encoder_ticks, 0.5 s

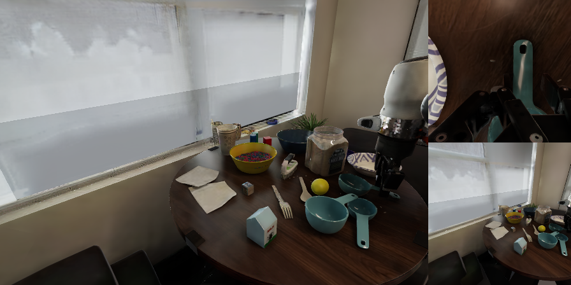R joints -1 -32 -8 -158 -7 126 -26, 345 -54 29, 1 0 -100, -40 92 -1, 40. Camera 297 611 413, 69 -62 -38, -69 -72 -8
2040,1679,1957,245,1969,3486,1754,40

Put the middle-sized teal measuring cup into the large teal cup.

2039,1695,1951,249,1971,3495,1753,0
